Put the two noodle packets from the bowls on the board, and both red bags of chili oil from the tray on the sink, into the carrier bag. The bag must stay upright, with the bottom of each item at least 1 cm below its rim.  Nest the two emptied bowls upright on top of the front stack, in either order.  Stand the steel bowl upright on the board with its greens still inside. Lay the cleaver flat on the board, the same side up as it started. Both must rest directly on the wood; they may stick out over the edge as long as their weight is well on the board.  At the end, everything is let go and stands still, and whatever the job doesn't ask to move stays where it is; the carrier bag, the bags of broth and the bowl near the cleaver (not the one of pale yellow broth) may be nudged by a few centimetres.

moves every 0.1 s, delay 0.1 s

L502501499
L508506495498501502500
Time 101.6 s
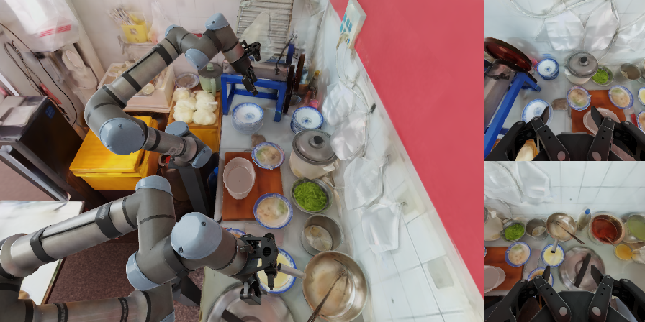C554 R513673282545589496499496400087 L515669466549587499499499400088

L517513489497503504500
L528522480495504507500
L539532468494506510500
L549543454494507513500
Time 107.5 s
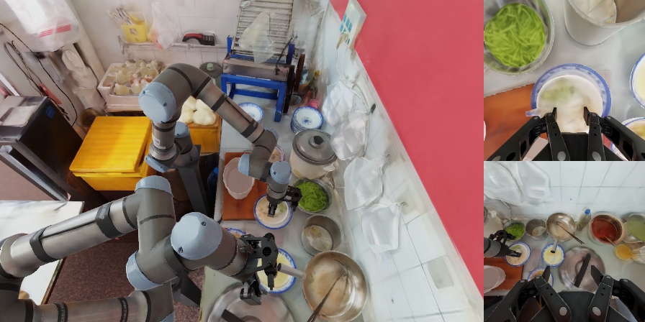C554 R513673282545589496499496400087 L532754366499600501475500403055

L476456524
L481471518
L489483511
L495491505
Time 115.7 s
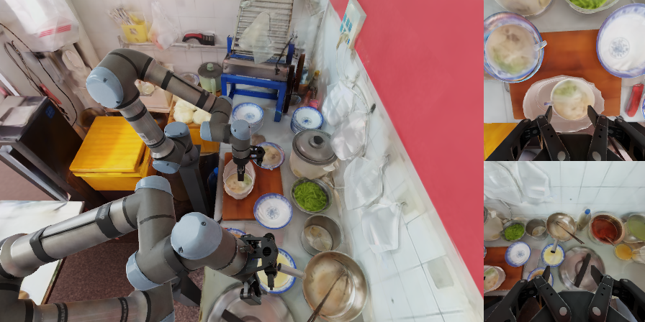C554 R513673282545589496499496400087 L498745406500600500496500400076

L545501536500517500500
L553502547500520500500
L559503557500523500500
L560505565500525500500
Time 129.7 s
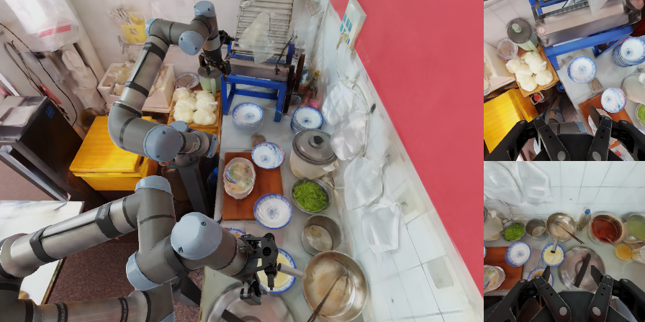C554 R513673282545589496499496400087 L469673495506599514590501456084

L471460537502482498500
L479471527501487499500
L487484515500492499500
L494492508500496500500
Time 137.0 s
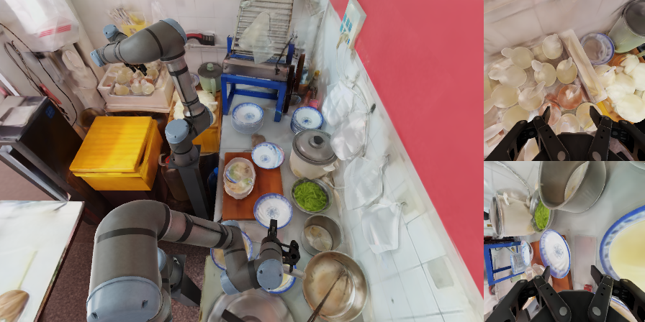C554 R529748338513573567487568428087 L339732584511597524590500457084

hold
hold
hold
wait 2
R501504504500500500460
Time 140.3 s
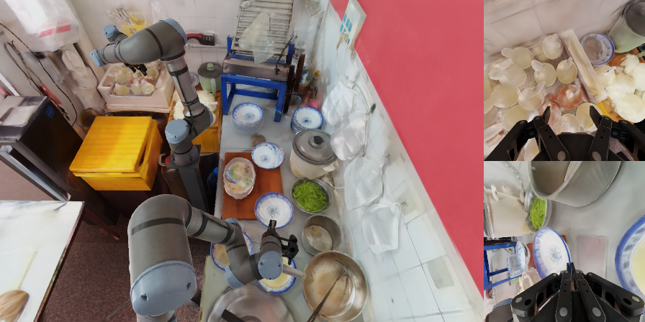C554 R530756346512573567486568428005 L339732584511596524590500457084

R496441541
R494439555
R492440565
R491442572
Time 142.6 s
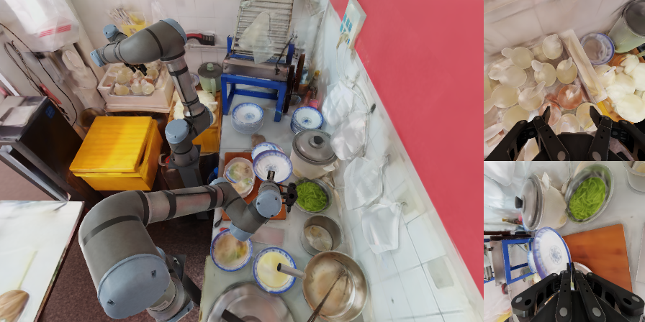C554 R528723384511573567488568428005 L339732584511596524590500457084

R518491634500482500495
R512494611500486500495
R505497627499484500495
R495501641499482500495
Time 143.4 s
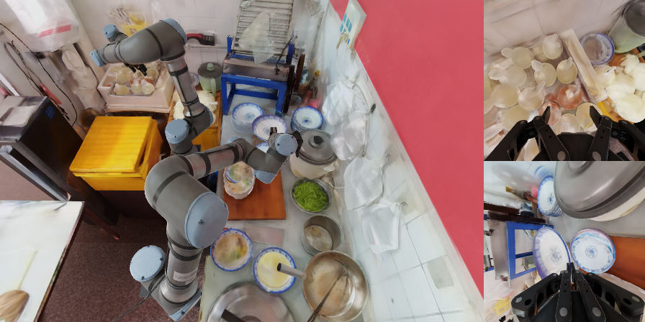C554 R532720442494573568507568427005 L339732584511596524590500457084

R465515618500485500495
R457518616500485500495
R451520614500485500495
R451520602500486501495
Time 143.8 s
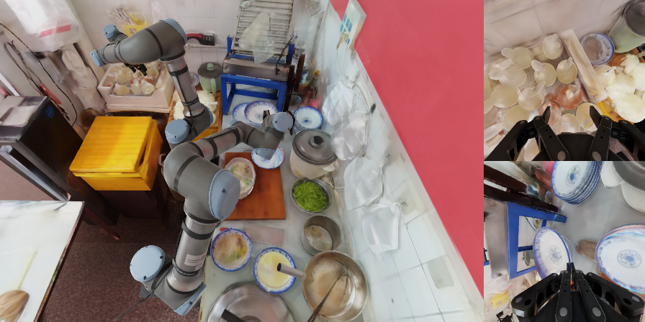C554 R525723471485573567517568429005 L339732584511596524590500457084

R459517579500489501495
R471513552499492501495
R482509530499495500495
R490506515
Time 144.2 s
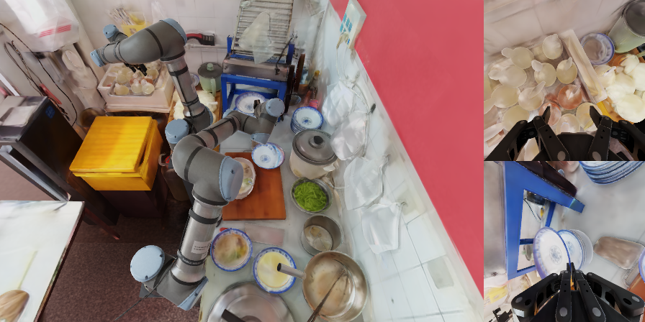C554 R515726491479573565523568431005 L339732584511596524590500457084

R495504507
R498503503
R499503502
R499503501
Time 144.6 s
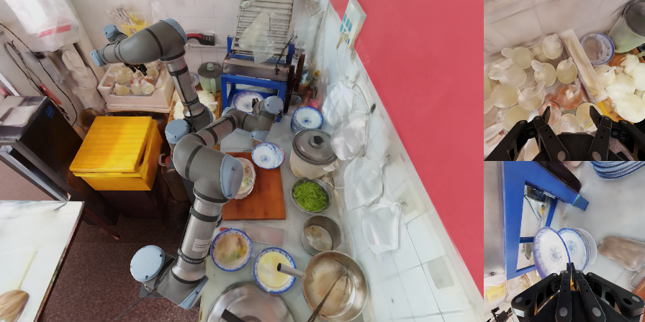C554 R513727494478573564525568431005 L339732584511596524590500457084

R500502500
hold
hold
hold
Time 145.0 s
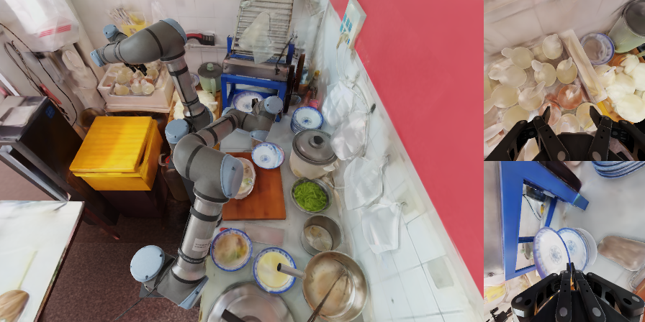C554 R513728494477574564525568431005 L339732584511596524590500457084

hold
R500506500
R500512501
R500517502
R500516502
R500518502
R500519502
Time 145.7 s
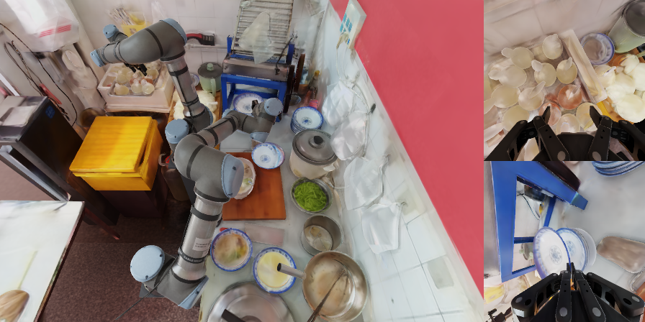C554 R513731494478574564525568431005 L339732584511596524590500457084

R500521502
R500517502
R500518502
R500520501
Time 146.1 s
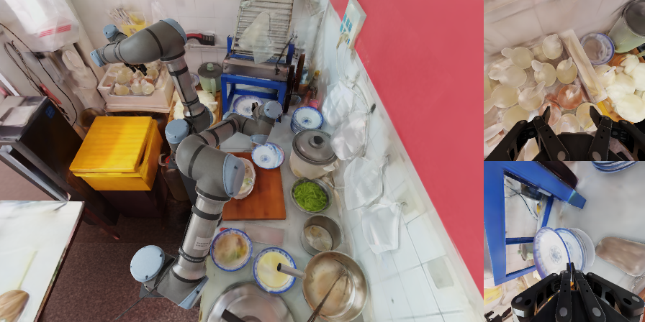C554 R513736495478574564525568431005 L339732584511596524590500457084

R499522501
R499520500
R499517500
R499511500
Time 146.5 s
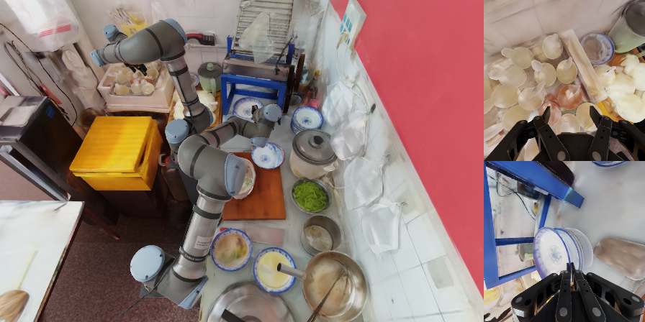C554 R513740495478574564525568431005 L339732584511596524590500457084

R500507500
R500504500500500500514
R500502500500500500508
R500500499500500500513
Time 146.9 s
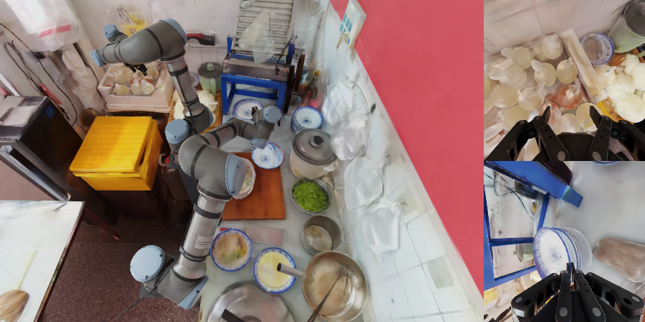C554 R513742495478574564525568431005 L339732584511596524590500457084

R500498498500500500513
R502494494
R503490491
R505482485
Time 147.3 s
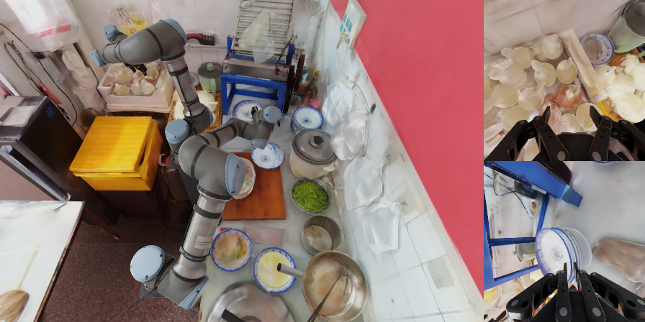C554 R513742495477574564525568431018 L339732584511596524590500457084

R507477481
R509468474500500500512
R510460468500500500512
R508466473500500500512
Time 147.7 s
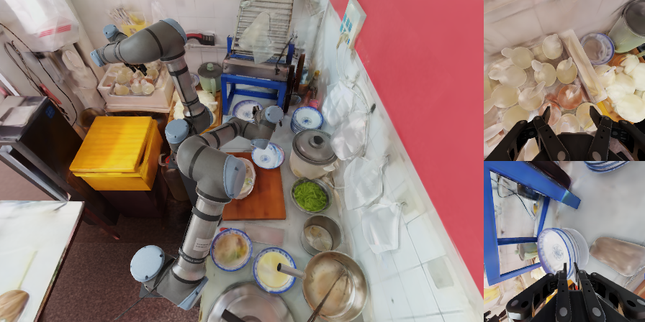C554 R515737490477574564525568431018 L339732584511596524590500457084

R506474480500500500512
R503484488
R501491493
R501495496
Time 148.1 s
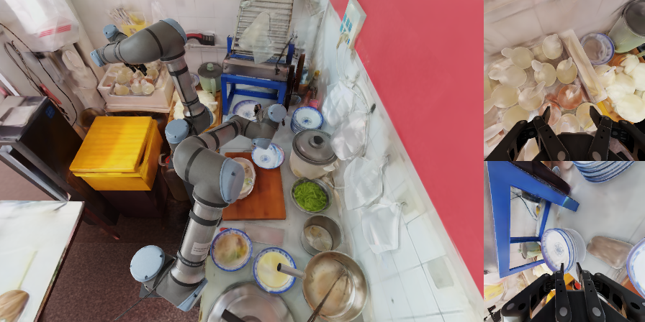C554 R517731485477574564525568431030 L339732584511596524590500457084

R500497498
R500498499
hold
hold
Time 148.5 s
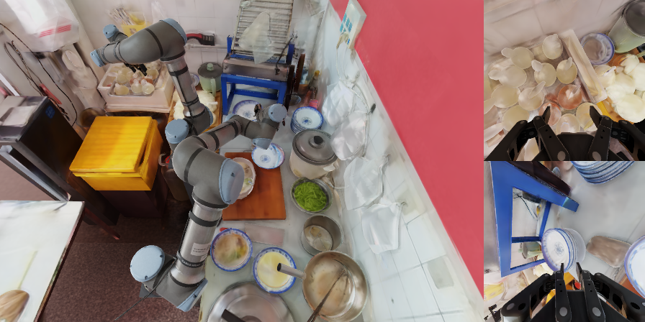C554 R517730484477574564525568431030 L339732584511596524590500457084

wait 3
R506503492500501500500
R520511468500503500500
R537522433500505500500
R552532395500508500500
R544528407500507500500
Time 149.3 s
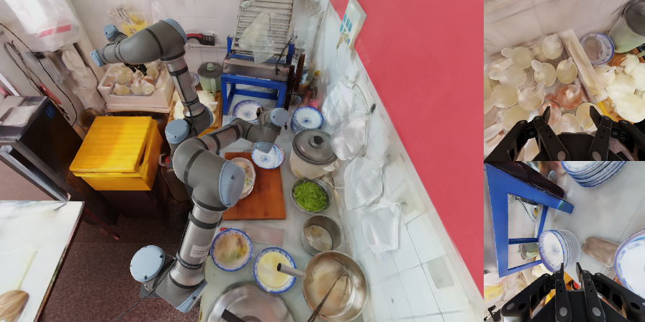C554 R521732477479574564523568430030 L339732584511596524590500457084

R545533383500509500500
R540536367501510500500
R530529391501508500500
R524530383501508500500
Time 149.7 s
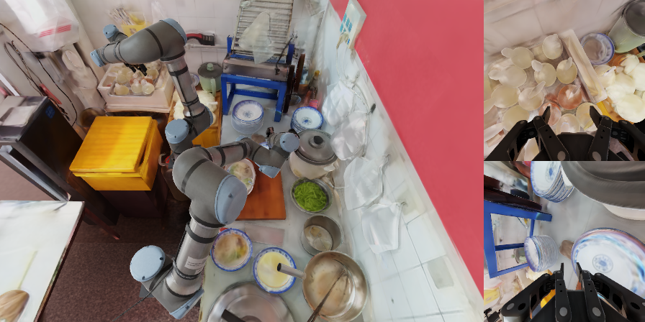C554 R532740450483574566518568429030 L339732584511596524590500457084

R515527390501508500500
R510523406500507500500
R505516432500505500500
R502509458
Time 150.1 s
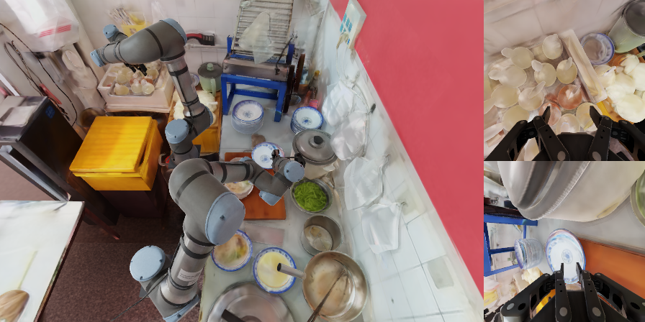C554 R537747424488573567513568428030 L339732584511596524590500457084

R501505478
R500502490
R500501496
hold
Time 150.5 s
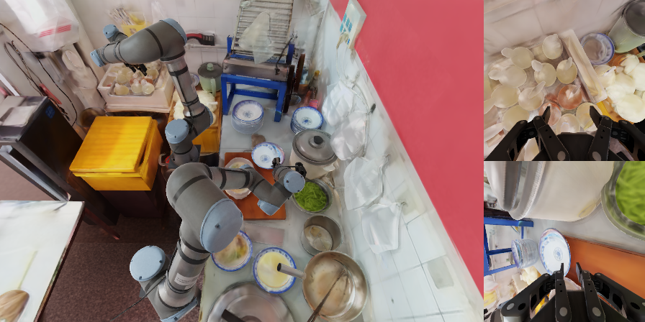C554 R537749416489573567512568428030 L339732584511596524590500457084

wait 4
R500504504
R500509508
R500514511
R500517513
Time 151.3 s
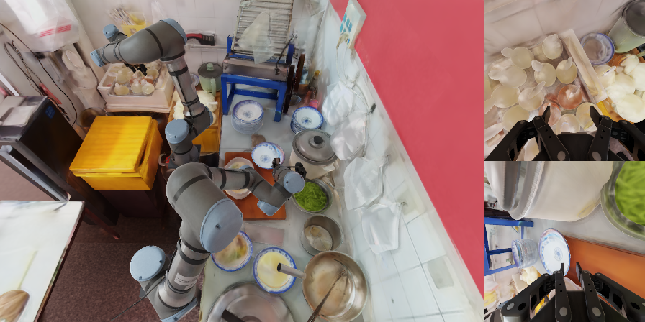C554 R537749417489573567512568428030 L339732584511596524590500457084

R499518514
R499519515
R498519516
R498518516
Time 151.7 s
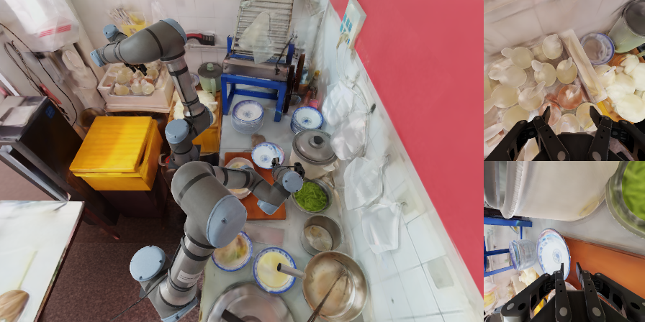C554 R537753420489573567512568428030 L339732584511596524590500457084

R498515514
R498513511
R499509508
R499507505
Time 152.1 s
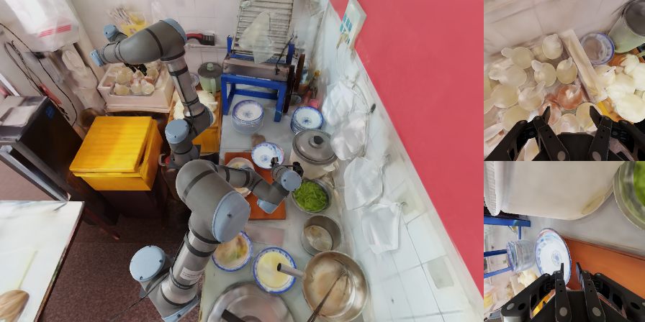C554 R537756423489573567512568428030 L339732584511596524590500457084

R500504503500500500470
R500503502500500500470
R500502501500500500470
R500502501
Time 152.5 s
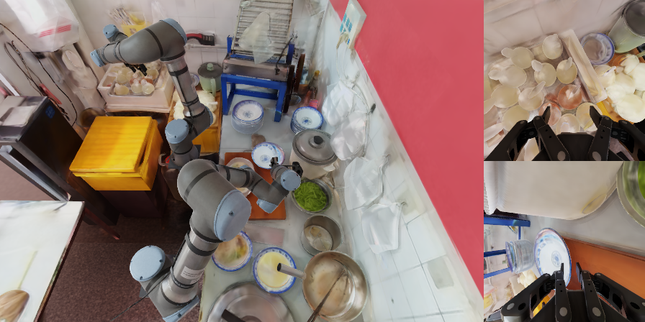C554 R536757424489573567512568428022 L339732584511596524590500457084

R500502501500500500486
hold
hold
hold
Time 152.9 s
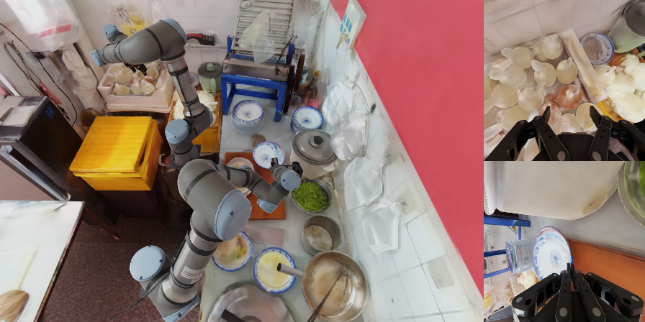C554 R537757424489573568512568428004 L339732584511596524590500457084

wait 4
R500492499
R500483499
R497466508
R494450517
R490444532
R486442543
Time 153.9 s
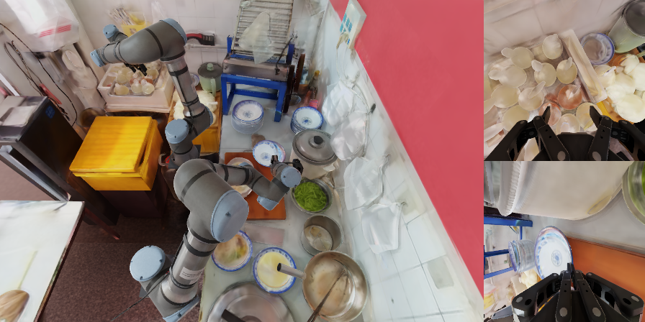C554 R536752426489573567512568428004 L339732584511596524590500457084

R483444552
R481446558
R480447561
R479448562
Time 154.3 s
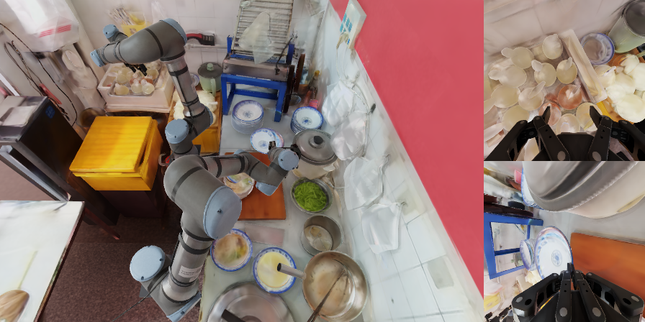C554 R532739437489573567512568428004 L339732584511596524590500457084

R484460547
R489471532
R493482518
R497489509
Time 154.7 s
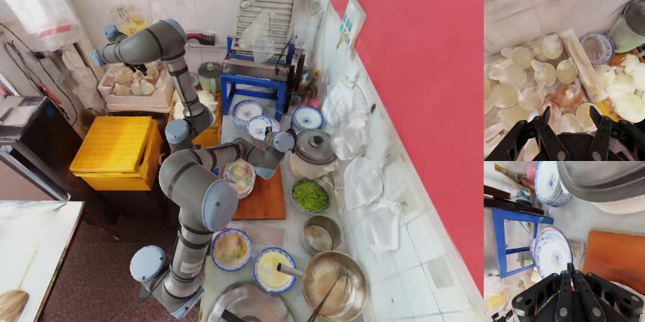C554 R528730450489573567512568428004 L339732584511596524590500457084

R498492504
R499494502
R500495500
R500497500
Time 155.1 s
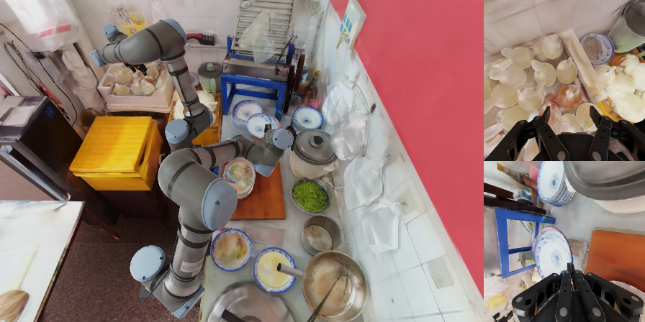C554 R528728451489573567512568428004 L339732584511596524590500457084

hold
hold
hold
hold
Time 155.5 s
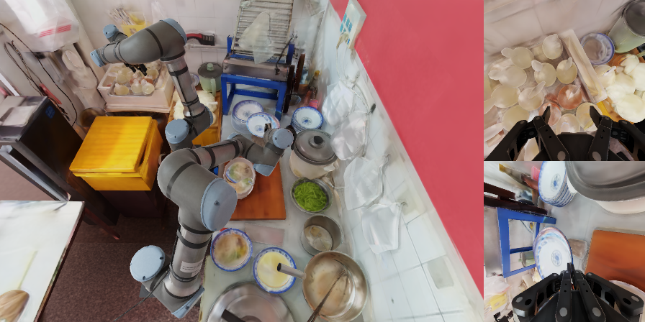C554 R528728451489573567512568428004 L339732584511596524590500457084

hold
R499500510500499500496
R494497536500496500496
R485494571500492500496
R472493604499488500496
R461491624499486500496
R465494601499488500496
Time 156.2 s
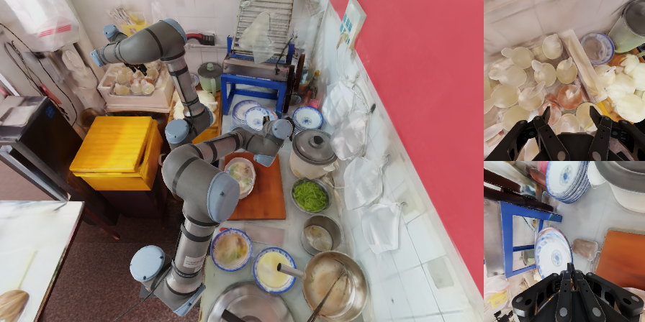C554 R525726466486573567516568429004 L339732584511596524590500457084

R462495594499489500496
R467498572500491501496
R475500551500494501496
R483501532500496501496
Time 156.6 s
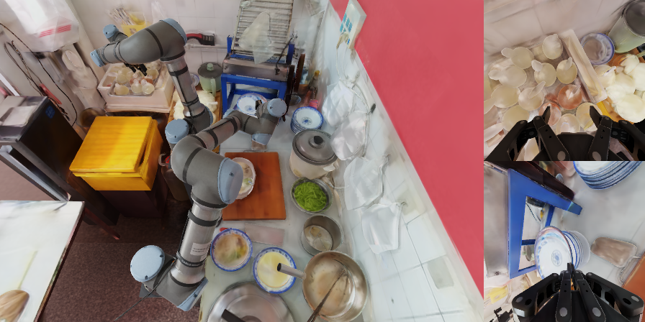C554 R517724489479573565523568430004 L339732584511596524590500457084

R490502517
R495502509
R497502504
R498502502
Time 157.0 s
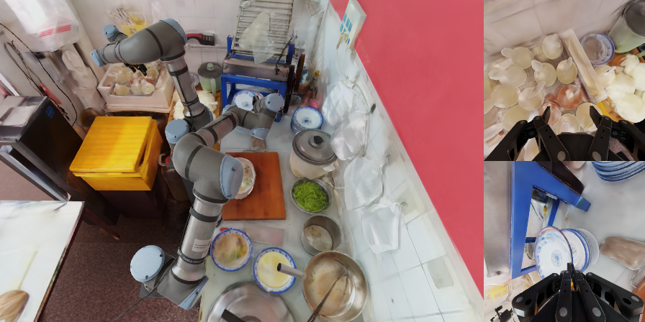C554 R514723495477573565524568431004 L339732584511596524590500457084

R499502501
R500502500
hold
hold
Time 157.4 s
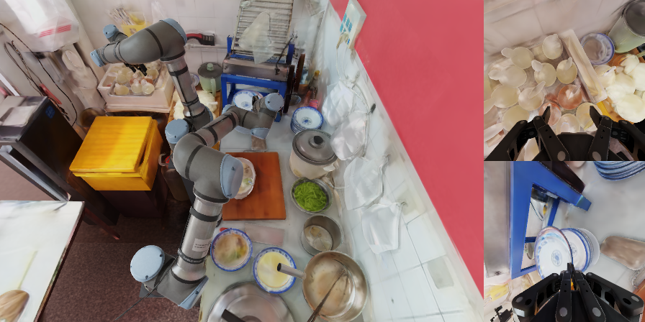C554 R513724495477573564524568431004 L339732584511596524590500457084

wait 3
R500506500
R500512500
R500518500
R500516500
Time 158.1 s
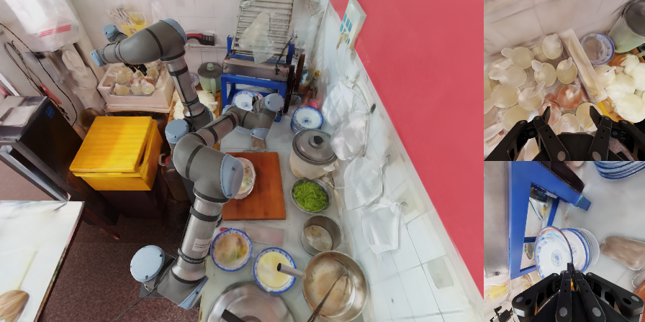C554 R513725495477573564524568431004 L339732584511596524590500457084

R500518500
R500519500
R500522500
R500524500
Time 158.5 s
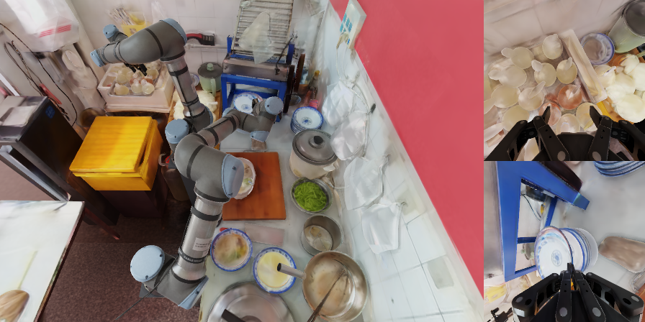C554 R513729495477573564524568431004 L339732584511596524590500457084

R500525500
R500525500
R500521500
R500517500
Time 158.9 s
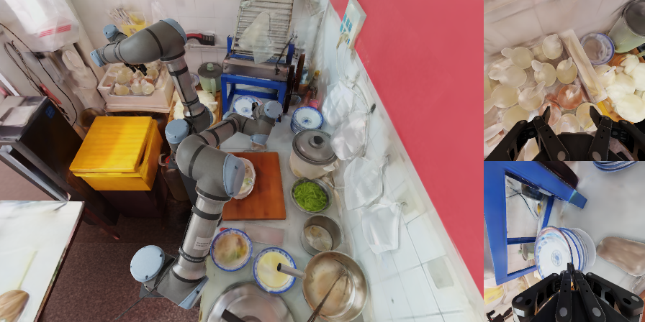C554 R513735495477573564524568431004 L339732584511596524590500457084

R500512500
R500508500
R500505500500500500514
R500502499500500500509
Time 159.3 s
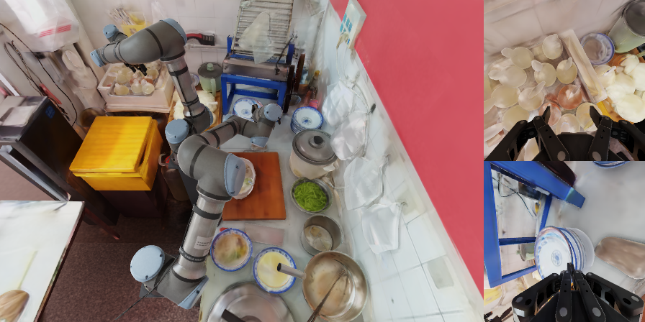C554 R513738495477573564524568431004 L339732584511596524590500457084

R500500498500500500514
R501497497500500500514
R502493494
R503488491500500499505
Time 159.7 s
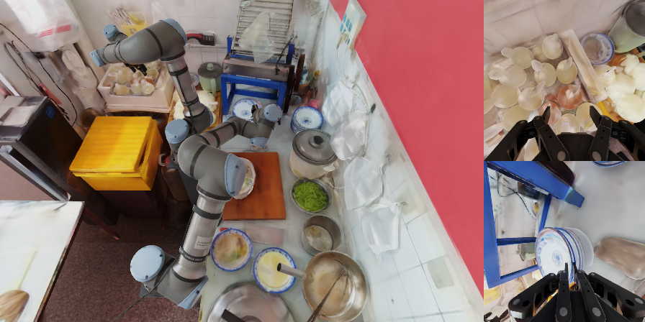C554 R513739495477573564524568431015 L339732584511596524590500457084

R505481486
R507476481
R502467474500500500490
R498459468500500500490
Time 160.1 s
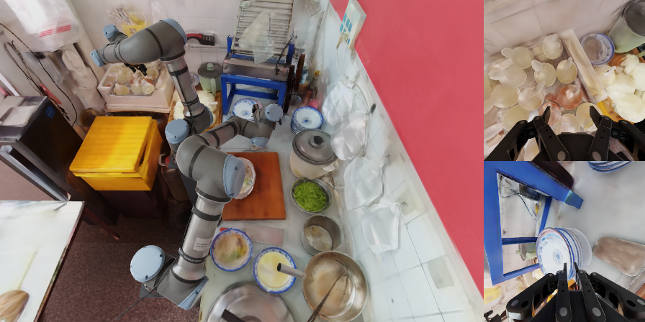C554 R514736492477573564525568431018 L339732584511596524590500457084

R496465473500500500490
R496473480
R497483488
R498490494
